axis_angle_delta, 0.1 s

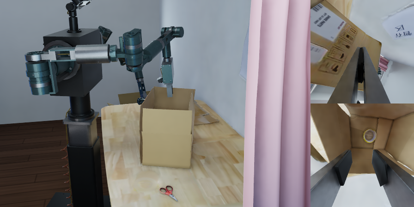R 456 -30 349, 10 1 -100, -1 100 1, 34. L 423 301 157, 69 -70 17, 32 50 80, 0. Camera 534 -1433 807, -10 93 -34, 99 11 0

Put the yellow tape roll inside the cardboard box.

right position: 1.1 -5.5 0.8; rotation: -0.62 -0.24 -0.75 1.1; gripper: 3.4
left position: -0.2 -0.4 -0.2; rotation: -0.25 0.27 0.93 0.6
